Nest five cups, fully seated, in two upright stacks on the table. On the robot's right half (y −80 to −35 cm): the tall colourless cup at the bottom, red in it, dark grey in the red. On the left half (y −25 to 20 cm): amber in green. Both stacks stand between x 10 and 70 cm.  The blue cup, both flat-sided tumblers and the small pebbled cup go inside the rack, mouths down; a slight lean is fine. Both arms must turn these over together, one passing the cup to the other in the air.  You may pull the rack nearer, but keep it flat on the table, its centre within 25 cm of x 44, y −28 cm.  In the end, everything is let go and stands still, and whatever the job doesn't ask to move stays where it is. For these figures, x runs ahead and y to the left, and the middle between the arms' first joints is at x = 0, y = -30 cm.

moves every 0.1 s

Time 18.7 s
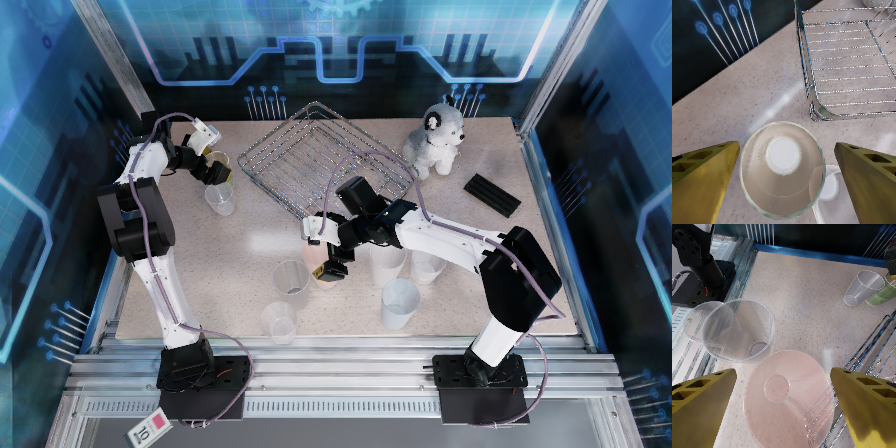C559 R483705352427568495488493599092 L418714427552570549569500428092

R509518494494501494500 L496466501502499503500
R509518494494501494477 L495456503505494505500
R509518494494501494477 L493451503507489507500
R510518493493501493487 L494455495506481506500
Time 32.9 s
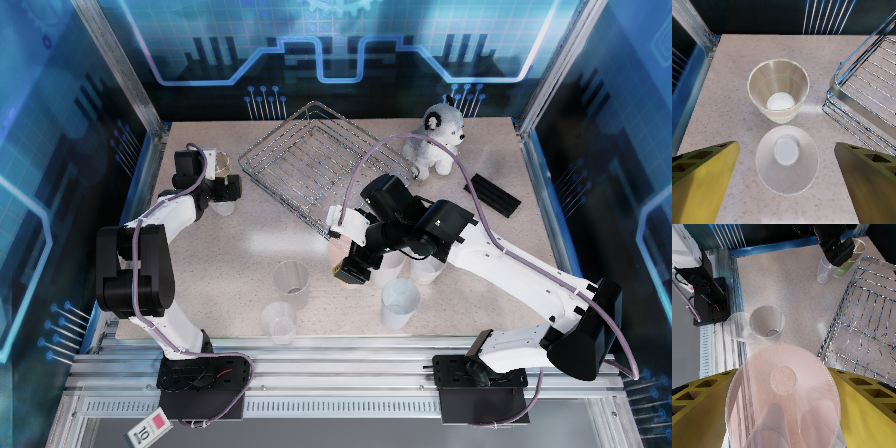C559 R500680341437576516524499597081 L419713408497570571600500504092

R529444511502527503490
R527445520503527503490
R527450524502526502490
R530454528503526503490
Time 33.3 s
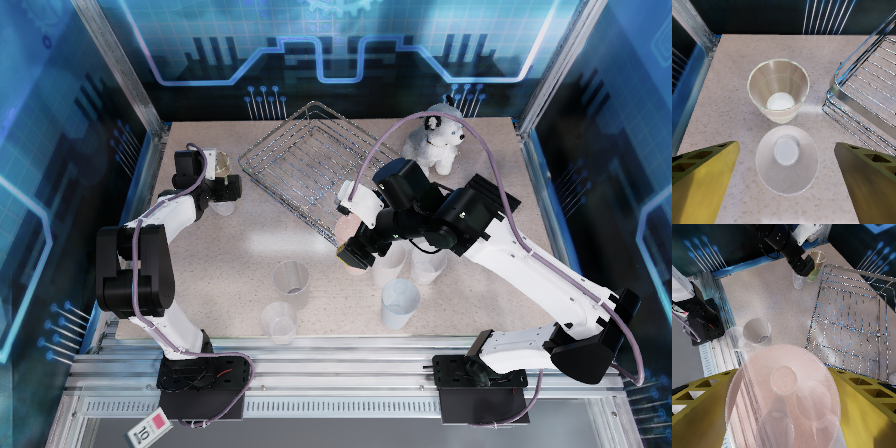C559 R504666346439573529543500590081 L419713408497570571600500504092

R531458532504526503490
R538474529504526502490
R543486525504526502490
R545498519504525502490
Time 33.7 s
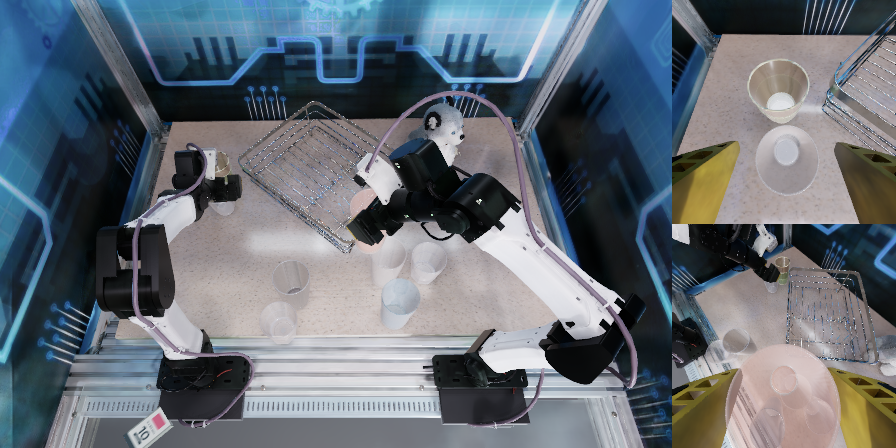C559 R513662355447573542561499579081 L419713408497570571600500504092

R544503512505524504490
R532495508506518505490
R522491508508515506490
R515490510509512507490
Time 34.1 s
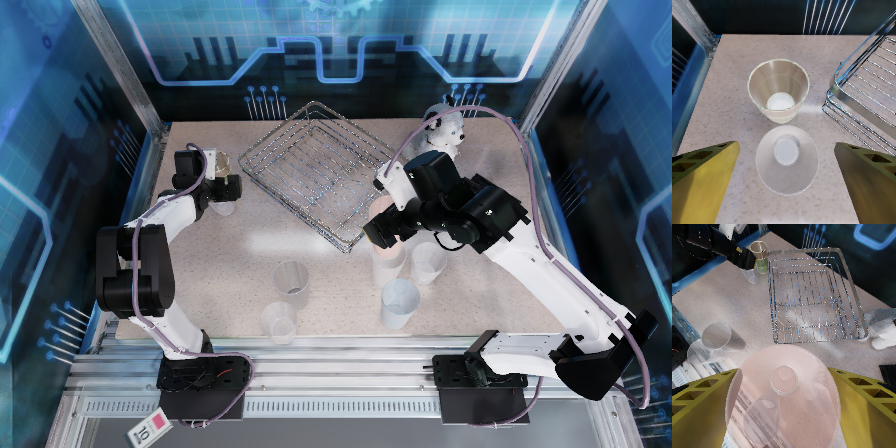C559 R521668356454575547571500570081 L419713408497570571600500504092

R514495508508511506490
R511493507507509505490
R507487507507507505490
R505485506508505505490
